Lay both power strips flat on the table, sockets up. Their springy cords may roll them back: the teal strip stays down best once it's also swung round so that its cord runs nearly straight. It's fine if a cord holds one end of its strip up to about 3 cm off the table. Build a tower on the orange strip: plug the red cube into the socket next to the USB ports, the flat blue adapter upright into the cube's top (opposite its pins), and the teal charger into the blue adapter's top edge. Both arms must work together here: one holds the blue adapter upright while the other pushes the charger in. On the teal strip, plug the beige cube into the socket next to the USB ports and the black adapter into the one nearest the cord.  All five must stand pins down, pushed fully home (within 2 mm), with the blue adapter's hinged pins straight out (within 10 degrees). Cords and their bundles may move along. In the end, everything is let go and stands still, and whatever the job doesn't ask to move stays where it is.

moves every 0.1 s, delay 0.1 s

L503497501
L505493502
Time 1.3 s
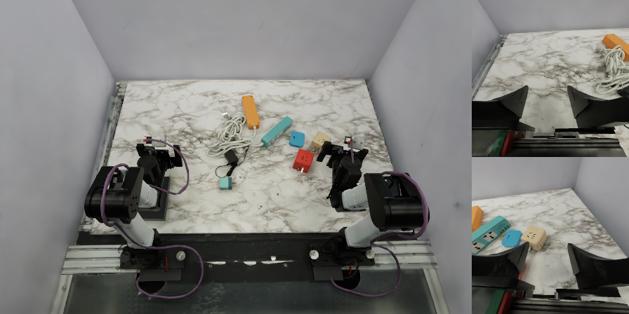C561 R591718384523515596597503477090 L433720386503518598600500496090

L511485504499499500500
L515475508499499500500
L519466512499498499493
L519464514499497499493
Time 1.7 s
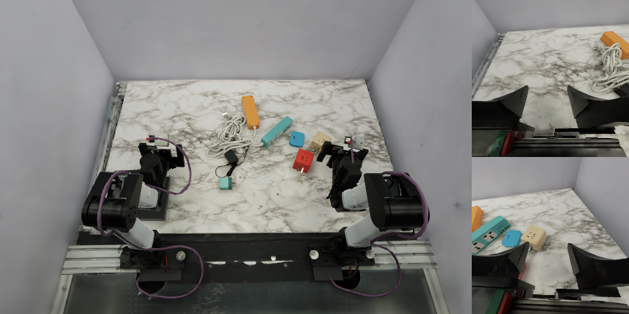C561 R591718384523515596597503477090 L437716387505519598600501495088

L519469512496496499491
L519474510494495499495
L522473511493495499492
L524469512493494499495
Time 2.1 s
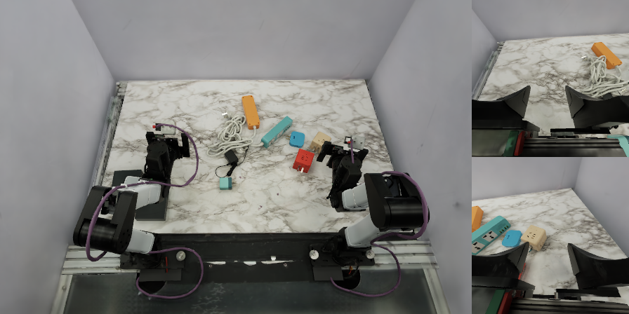C561 R591718384523515596597503477090 L444707390504522598600501496078

L530468514493494499493
L534468515492493499500
L537475515492492498495
L537485515490492499500
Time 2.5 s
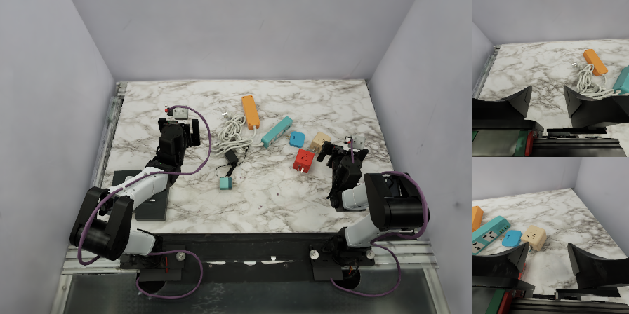C561 R591718384523515596597503477090 L457695396503525597600499497072

L530497512490492500500
L529503512490492500500
L531501513491492500500
L531498514493492499500
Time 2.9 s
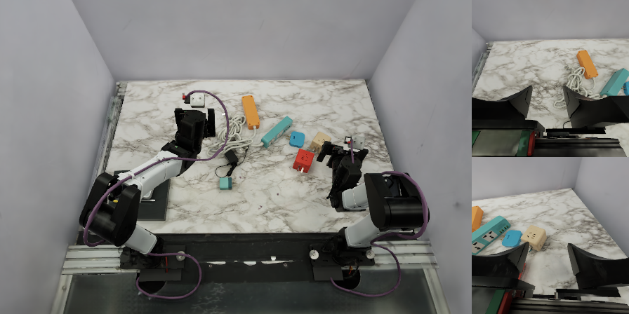C561 R591718384523515596597503477090 L468696400499535594600500501070

L534498514494493499500
L534500513493493499500
L529500512494493499500
L532503513494493499500
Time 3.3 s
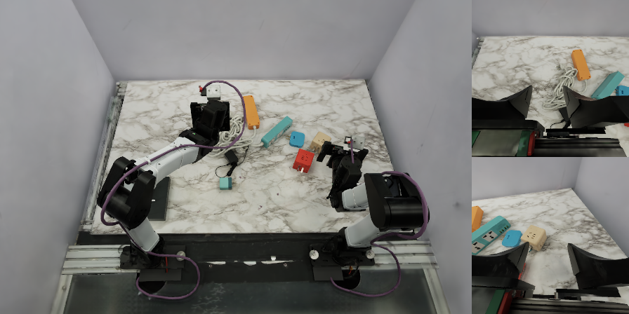C561 R591718384523515596597503477090 L480696405497542591600499504070

L532506512494493499500
L529506511495493499500
L530511510495494500500
L530515509495494500500
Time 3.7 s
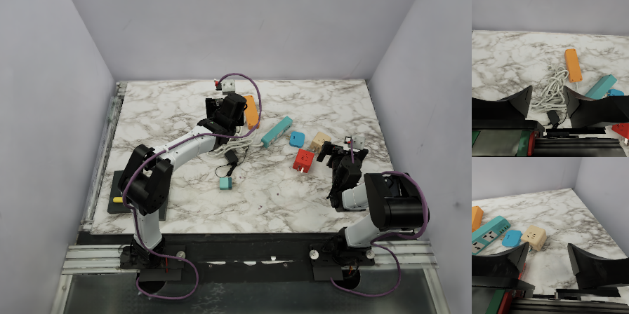C561 R591718384523515596597503477090 L490700409494547588600499507070

L527512510496494500500
L528517510496494500500
L527521509496494500500
L525520509497494500500
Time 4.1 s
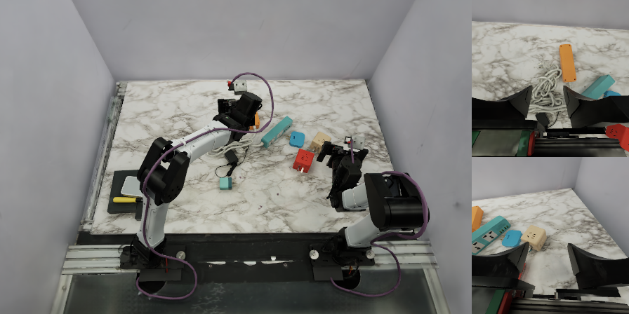C561 R591718384523515596597503477090 L499707413492552585600499510070

L525525509497495500500
L524528507497495500500
L523527508497495500500
L522525508498495500500
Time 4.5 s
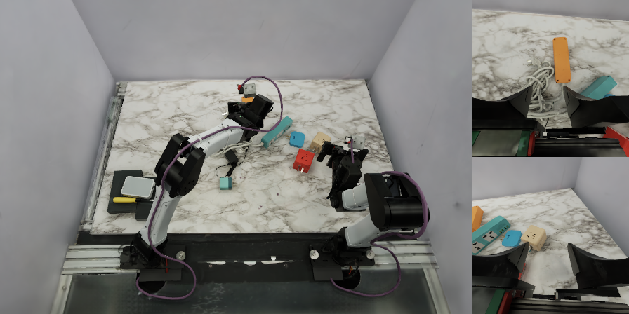C561 R591718384523515596597503477090 L507717416491557582599499512070

L519521506498495500500
L515516505499496500500
L513512504500496501500
L510508504501496501500
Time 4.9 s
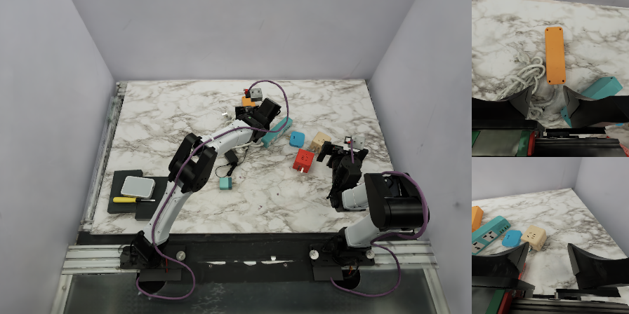C561 R591718384523515596597503477090 L512725417489560580599499514070

L508503503501497501500
L506502501501497501500
L505501501501497501500
L507501502502497501500
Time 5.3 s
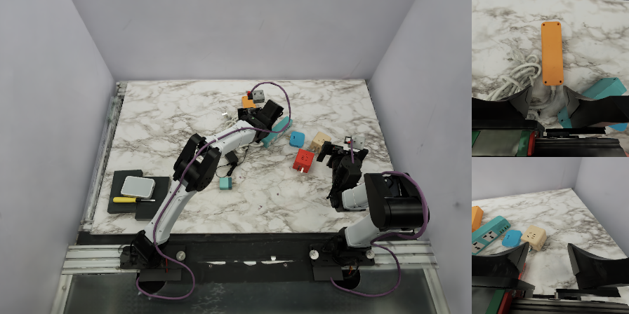C561 R591718384523515596597503477090 L514728418489561579599499515070

L508503502502497501500
L507504502501497501500
L506502501501497501500
L504498501502497501500
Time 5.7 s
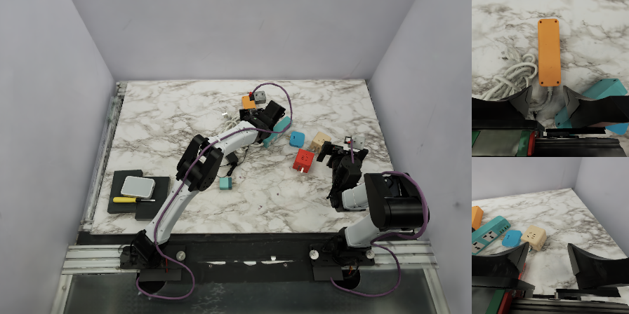C561 R591718384523515596597503477090 L516731419488561578599499515070

L502496500502498501500
L502495500502498501500
L502494500502498501500
L502494500502498501500
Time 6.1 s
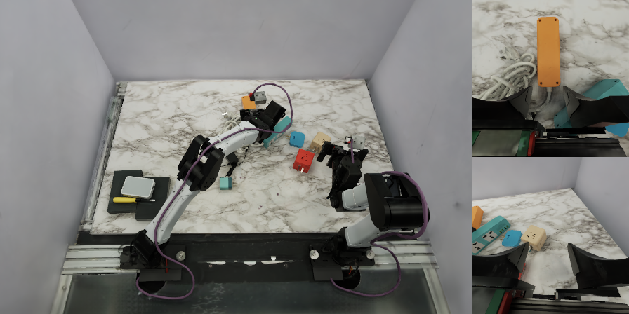C561 R591718384523515596597503477090 L516731419488561578599499516070

L502495500502498501500
L501498500
hold
L498502500
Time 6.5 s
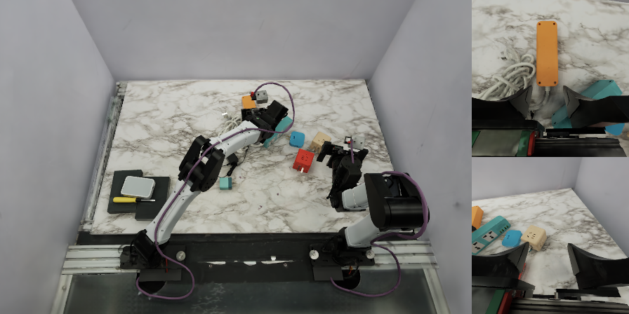C561 R591718384523515596597503477090 L517729419487560579599499517070

L498501501
hold
L499498501
hold
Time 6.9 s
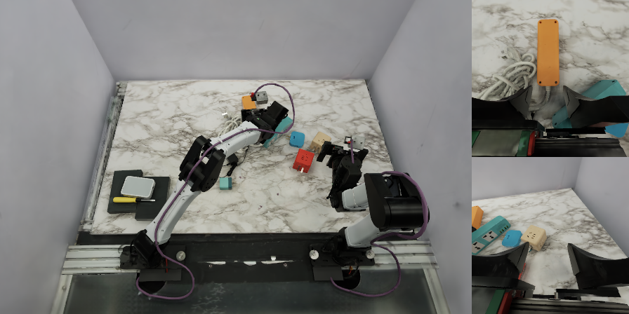C561 R591718384523515596597503477090 L517730419486560579598500517070

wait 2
L499504506
L498507511
L498510514
L499509511
L497509510
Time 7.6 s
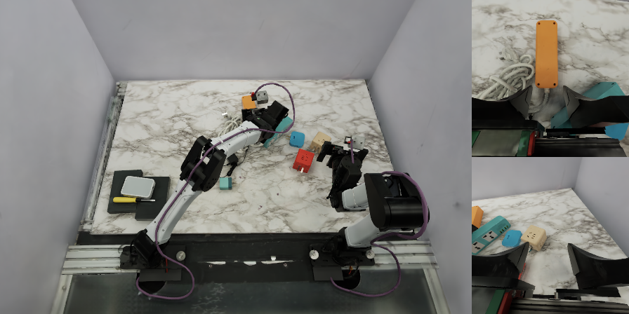C561 R591718384523515596597503477090 L517731421486559579598500518070

L499509509
L501508510
L502509510
L501510510
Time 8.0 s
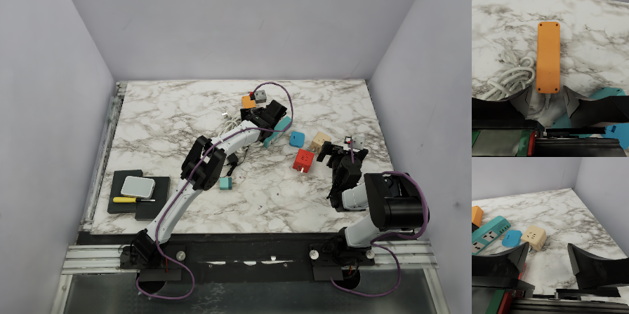C561 R591718384523515596597503477090 L516733423485559579598499519070

L500510509500502500500
L501508507
L502504505
L503503504500503499460
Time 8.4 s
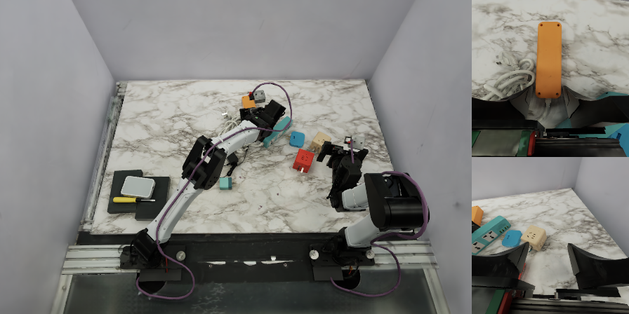C561 R591718384523515596597503477090 L515735424484559579598500520070

L503502504500503499460
L503503504500503499460
L503503503499503499460
L503503503499502499460
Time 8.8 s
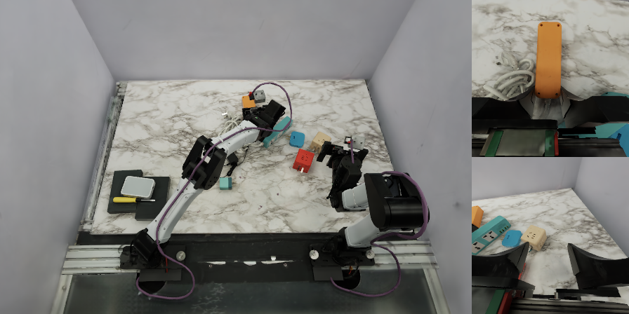C561 R591718384523515596597503477090 L516735425485559579598500519051

L503503502499502499460
L502502501
L501502500
L501502500
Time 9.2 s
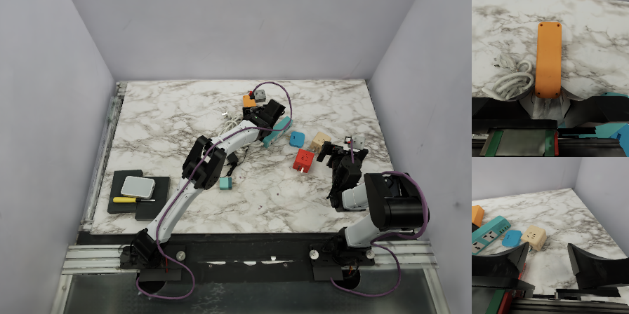C561 R591718384523515596597503477090 L516735425486559579598499518051

L501503499
L501502499
L501502499
L501502499
L501502499
L500502499
L500502499
L500502498
L500502499
L500502499
R497491507503499502500 L501496499500500498490
R494483513507498504500 L501490499501501496490
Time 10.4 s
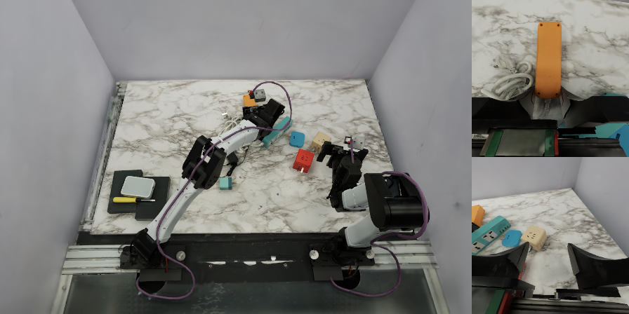C561 R591718384523515596597503477090 L516735426486559580598499517051

R490470521511497507493 L502484499501502492490
R486458529515496510493 L503478499502502487490
R484451532518495511494 L504471500503503484490
R483448530518494512494 L505469500503503481490
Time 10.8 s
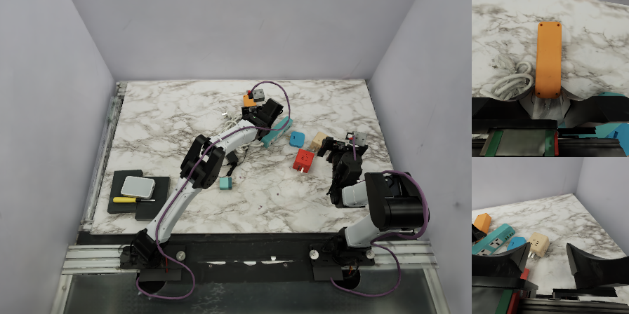C561 R590711389521508597597510478083 L516734426491560580598493517051

R482448527518493512495 L506467500504503479490
R481444526519493512500 L507464500505502477490
R485455519515494509500 L507465501505501481490
R485452517516494509495 L508464501506501481490
